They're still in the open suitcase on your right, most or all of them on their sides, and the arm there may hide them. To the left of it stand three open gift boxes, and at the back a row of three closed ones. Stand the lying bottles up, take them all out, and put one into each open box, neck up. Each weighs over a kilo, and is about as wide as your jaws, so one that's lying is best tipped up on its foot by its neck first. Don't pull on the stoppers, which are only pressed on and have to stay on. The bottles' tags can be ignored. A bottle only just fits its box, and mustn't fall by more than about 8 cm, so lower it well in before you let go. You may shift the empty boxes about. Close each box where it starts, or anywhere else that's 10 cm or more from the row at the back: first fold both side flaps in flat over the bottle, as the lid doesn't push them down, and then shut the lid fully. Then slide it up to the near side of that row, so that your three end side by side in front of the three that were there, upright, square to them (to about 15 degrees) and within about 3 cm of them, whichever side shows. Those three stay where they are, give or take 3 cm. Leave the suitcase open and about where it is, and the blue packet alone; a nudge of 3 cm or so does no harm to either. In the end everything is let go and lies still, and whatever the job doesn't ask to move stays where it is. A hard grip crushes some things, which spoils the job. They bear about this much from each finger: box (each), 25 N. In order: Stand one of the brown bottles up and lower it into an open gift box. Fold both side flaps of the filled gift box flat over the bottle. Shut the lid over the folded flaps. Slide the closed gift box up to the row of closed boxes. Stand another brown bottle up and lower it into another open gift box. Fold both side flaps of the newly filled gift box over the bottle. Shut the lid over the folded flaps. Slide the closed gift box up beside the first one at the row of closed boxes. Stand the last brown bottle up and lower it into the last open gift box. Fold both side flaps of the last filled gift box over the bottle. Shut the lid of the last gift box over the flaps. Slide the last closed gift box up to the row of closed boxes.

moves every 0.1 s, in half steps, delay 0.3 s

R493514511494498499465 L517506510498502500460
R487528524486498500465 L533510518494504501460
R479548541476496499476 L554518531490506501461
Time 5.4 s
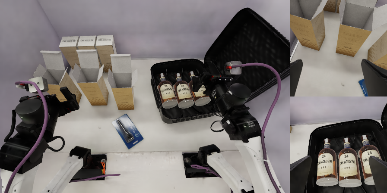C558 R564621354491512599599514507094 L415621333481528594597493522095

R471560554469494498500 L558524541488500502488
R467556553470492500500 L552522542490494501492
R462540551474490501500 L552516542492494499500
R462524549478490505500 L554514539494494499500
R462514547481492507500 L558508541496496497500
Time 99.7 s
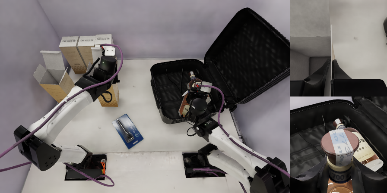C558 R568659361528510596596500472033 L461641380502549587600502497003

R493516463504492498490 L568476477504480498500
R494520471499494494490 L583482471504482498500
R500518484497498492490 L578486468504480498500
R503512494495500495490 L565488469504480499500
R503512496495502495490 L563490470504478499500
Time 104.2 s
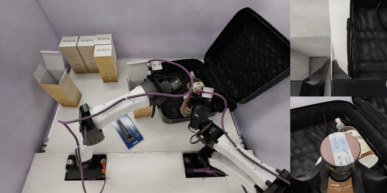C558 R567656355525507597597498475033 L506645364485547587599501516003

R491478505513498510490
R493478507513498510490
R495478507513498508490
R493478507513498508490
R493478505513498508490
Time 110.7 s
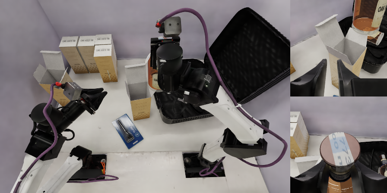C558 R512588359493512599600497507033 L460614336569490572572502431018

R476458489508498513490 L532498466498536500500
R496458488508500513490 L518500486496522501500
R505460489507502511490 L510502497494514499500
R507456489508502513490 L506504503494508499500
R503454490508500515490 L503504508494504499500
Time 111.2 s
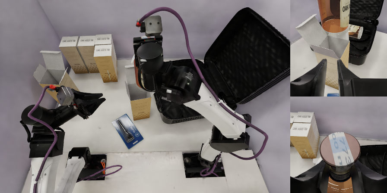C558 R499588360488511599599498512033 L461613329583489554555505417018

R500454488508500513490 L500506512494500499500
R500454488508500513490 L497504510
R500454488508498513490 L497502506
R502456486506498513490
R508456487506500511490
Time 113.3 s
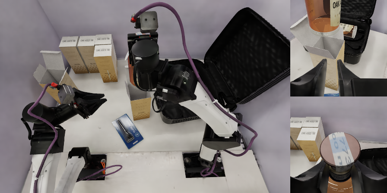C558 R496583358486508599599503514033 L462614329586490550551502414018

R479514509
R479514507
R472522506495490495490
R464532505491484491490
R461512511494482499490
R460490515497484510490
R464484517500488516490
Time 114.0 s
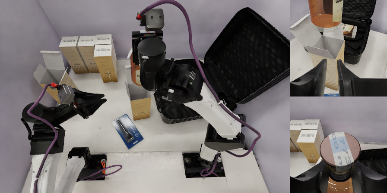C558 R498581358487507599599504513033 L462614329586490550551502414018

R474488517503492520490
R481508511502494514490
R487520510501498510490
R495516505502498514490
R504496501507500519490
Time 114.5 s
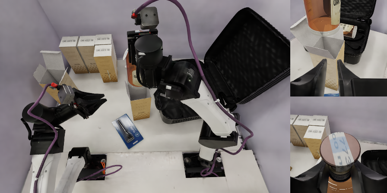C558 R493583359478510597598503521033 L462614329586490550551502414018

R510480499509500525490
R516468498512502529490
R516460498512502527490
R516462498509504525490
R512466500509504521490
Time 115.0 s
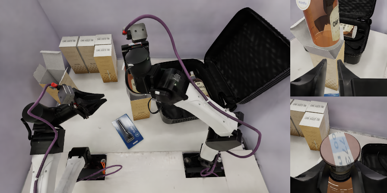C558 R490596360477516596597497523033 L462614329586490550551502414018

R510474501507502519490
R512480498506502515490
R512480498506502515490
R514478498506502515490
R514468498506502517490
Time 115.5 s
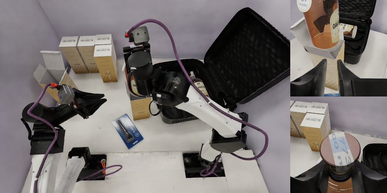C558 R490597359477515596597499523033 L462614329586490550551502414018

R512460498509502519490
R512456498509502519490
R514456498509504519490
R514458498509504519490
R514460498508502517490
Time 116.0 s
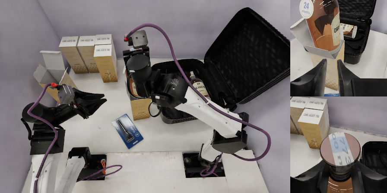C558 R490600359477516596597497524033 L462614329586490550551502414018

R514460498508502517490
R510464501506502517490
R502472504506502515490
R493482507506502511490
R489488509503502510490
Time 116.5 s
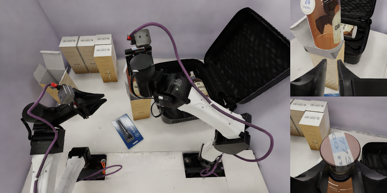C558 R492598358477515596597500524033 L462614329586490550551502414018

R487490508503502510490
R487490508503502510490
R489488507503502510490
R489488507505502509490
R487488508505502507490
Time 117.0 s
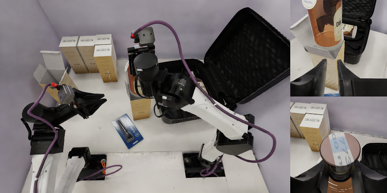C558 R493596358477514596597501523033 L462614329586490550551502414018

R487488508505500507490
R487488506505500507490
R487486506505500509490
R488484504505500509490
R492478503506500511490
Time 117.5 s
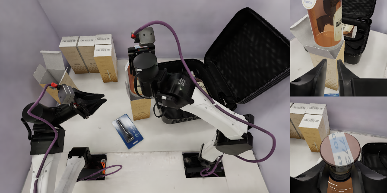C558 R493597358478514597598501522033 L462614329586490550551502414018

R494476501506500511490
R496474501506500511490
R496474501506500511490
R496474502506500511490
R494476503506500511490
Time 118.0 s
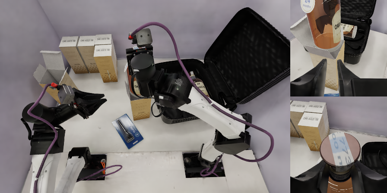C558 R492598359478515597598500522033 L462614329586490550551502414018

R493482505505500509490
R489488509505500507490
R485496510503500506490
R483500512503500506490
R483502512
R485504510502500504490
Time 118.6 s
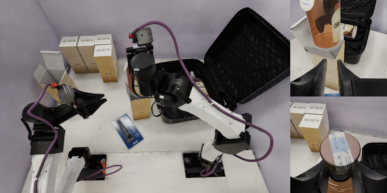C558 R492597359478514597598501522033 L462614329586490550551502414018

R485504510
R483506510501500504490
R481508511
R481510511500500502490
R485510508
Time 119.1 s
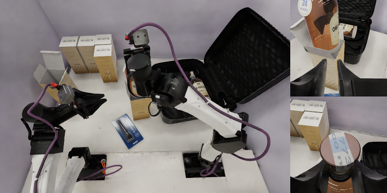C558 R490600360479515596598499522033 L462614329586490550551502414018

R485512506500498500490
R487514506
R487514506
R487514506
R487514506
R487514506
R487514506
R487514506
R486514504
R488514504
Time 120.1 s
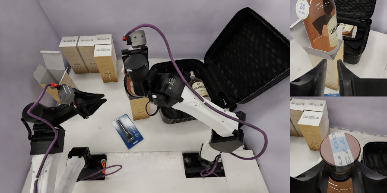C558 R489601361479516597598499521033 L462614329586490550551502414018

R490512501
R490512501
R492512499
R492512499
R492512499
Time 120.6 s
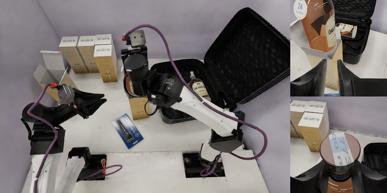C558 R488601362479514597598499521033 L462614329586490550551502414018

R494512499
R494512499
R494512499
R496512499
R496512499
R496510501
R498510498
R498510500
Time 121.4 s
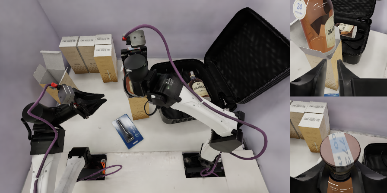C558 R488601362479514597598499521033 L462614329586490550551502414018

R498508498
R498508498
R500508498
R500506498
R510474499505504505490
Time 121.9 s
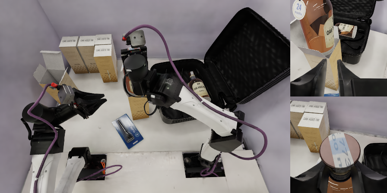C558 R488601362479514597598499521033 L462614329586490550551502414018

R524434497514506514490
R530410498519508522490
R500500500500500500490
R500500500
hold
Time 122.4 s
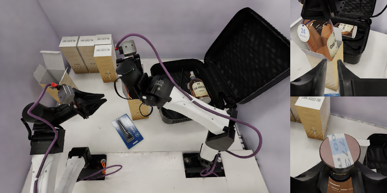C558 R484614362477526594596492526033 L462614329586490550551502414018

hold
hold
hold
hold
hold
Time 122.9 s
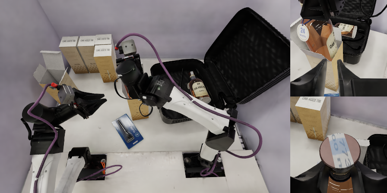C558 R484614362477525594596492526033 L462614329586490550551502414018

hold
R498496500
R498494500
R498494500
R498494502
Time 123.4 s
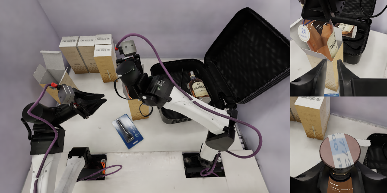C558 R484614362477526594596491526033 L462614329586490550551502414018

R498498502
R498504502
R498504502
R498504502
R506504499503504506490
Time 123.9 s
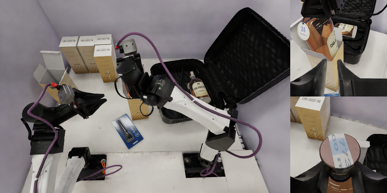C558 R484613362477525594596492526033 L462614329586490550551502414018

R525506493508514517490
R547510486512524531490
R556510483512526533490
R550488483512522529490
R539464491514516526490
R528456496513512524490
R522466495511510521490
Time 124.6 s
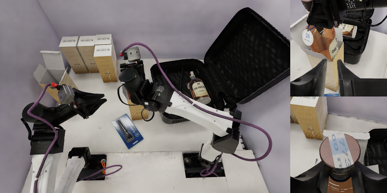C558 R486619361481524595598496521033 L462614329586490550551502414018

R522478495506508515490
R519488493504506512490
R515488494503504510490
R509488495503502510490
R502488498503502508490
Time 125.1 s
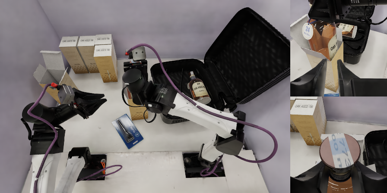C558 R489616361485519597599502515033 L462614329586490550551502414018

R496492501503500508490
R490494503503500506490
R490496503
R490494503503498506490
R490494503503498506490
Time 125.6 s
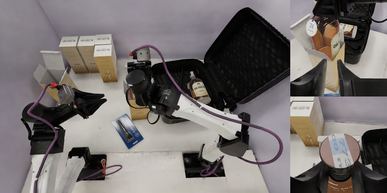C558 R492615360486518597599503513033 L462614329586490550551502414018

R490494503503498506490
R490492503503498506490
R490492503503498506490
R490490503503498506490
R490496503503498510490 L483508510496494502482
R490502503506498511490 L467516522493486505482
R492520503505498509490 L444528537487480510490
R496530501503498508490 L437536542485478512500
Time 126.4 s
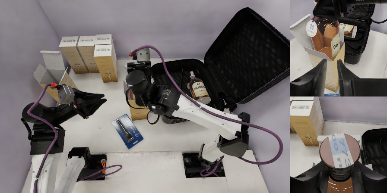C558 R492616360486518597599503513033 L462614329586490550551502414018

R500530498503498508490 L435538545483478512500
R500522500505498509490 L435534543486480514500
R499516504506498513490 L436530539488480516500
R497514508508498515490 L435530541488480516500
R491506521508498515490 L435532541488478516500
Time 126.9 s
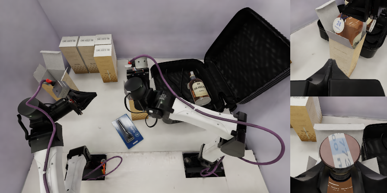C558 R492626360487520597599500513033 L450620338575499566566497425000

R488500532508498515490 L433534543488478516500
R485494540508498515490 L429532544488476518500
R481494557508500515490 L428534548488472518500
R475506568507500511490 L426536550488472520500
R468516567507498505490 L435532545490474517500
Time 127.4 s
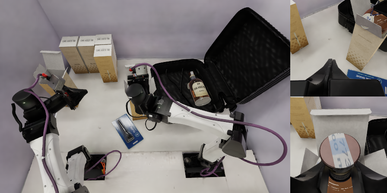C558 R491634361486519597599502514033 L436628346564512576577494436000

R452522567504496503490 L440538548494476517500
R440518566504494503490 L446542549496476517500
R446498551505492507490 L461530539500482516500
R433478547508492513490 L477544539502488512500
R427458544510494517490 L493552541506494511500
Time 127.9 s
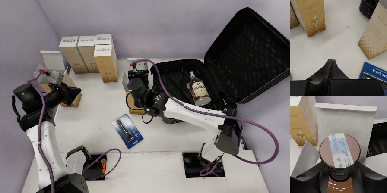C558 R490638370489518598599503511033 L424637355550524583586494450000

R409446542512496519490 L506568546505498509500
R398452537512496519490 L510568549507498507500
R397462530510496515490 L505538542509498505500
R396472520507496511490 L500506530513496504500
R397474515505498509490 L497480521515498504500
